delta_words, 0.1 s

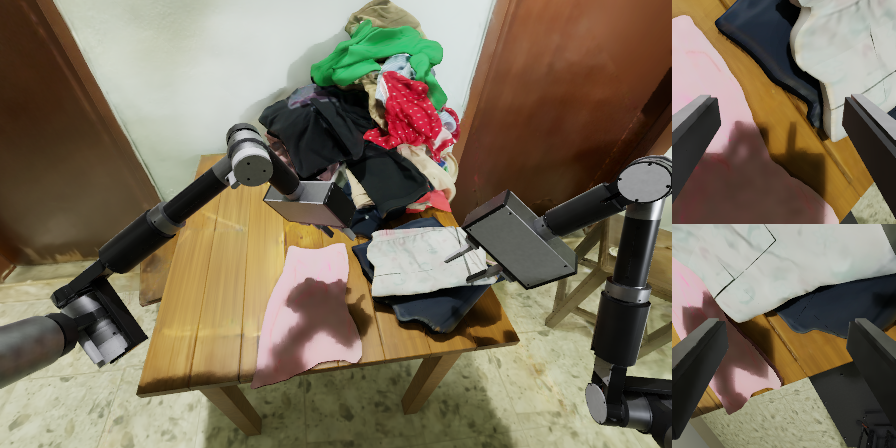R 239 502 352, -45 87 18, 73 48 -48, 49. L 8 514 448, 49 86 13, 80 -38 -47, 49. Base. Head 0 47. Camera 672, 0 73 68, 100 0 0

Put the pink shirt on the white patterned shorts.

R left 47 near 25 tipnear 5 cw 9 open 6 L left 19 down 9 away 16 tipaway 3 cw 10 tipleft 2 open 6 B500500500 E500499
